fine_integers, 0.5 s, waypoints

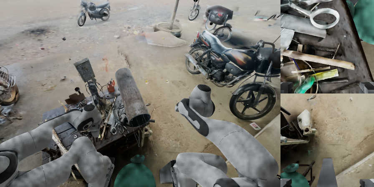R 331 -315 307, -1 1 -100, -1 -100 -1, 78. L 255 375 119, -11 1 -99, -98 -18 10, 78. Camera -109 10 1072, 62 3 -78, 5 -100 0
33095,-31492,30660,-31293,227,104,7800,25530,37512,11937,23617,-19715,-1353,7782

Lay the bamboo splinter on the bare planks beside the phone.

33094,-31492,30660,-31293,227,105,7800,22119,32143,6553,18895,-23339,-773,7783
